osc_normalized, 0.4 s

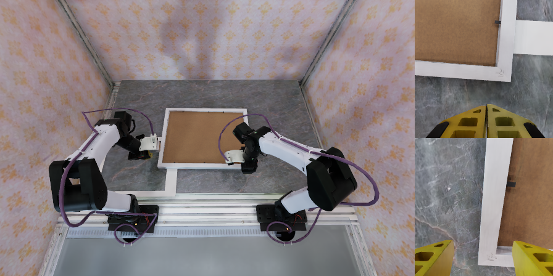R 201 -168 55, -1 4 -100, 100 4 -1, 46. L 234 252 91, 1 -40 -91, -100 -6 1, 0. Camera -112 3 852, 49 0 -87, 0 -100 0

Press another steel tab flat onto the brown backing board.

[0.492, -0.088, 0.050, 0.493, 0.011, -0.035, 1.00, 0.222, -0.095, -0.229, -0.001, -0.004, -0.116, 1.00]
